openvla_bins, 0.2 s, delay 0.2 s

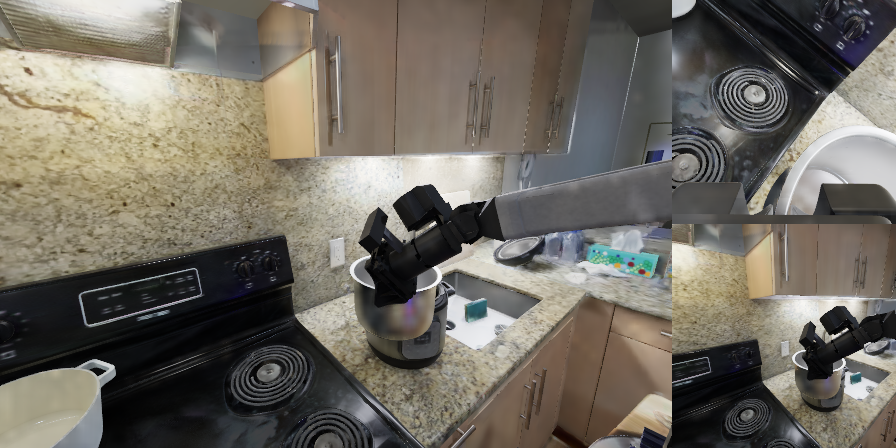R 90 152 538, -63 53 57, 29 -52 80, 14. Camera 515, -3 -97 -24

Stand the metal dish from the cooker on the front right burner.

118 141 111 127 117 126 0
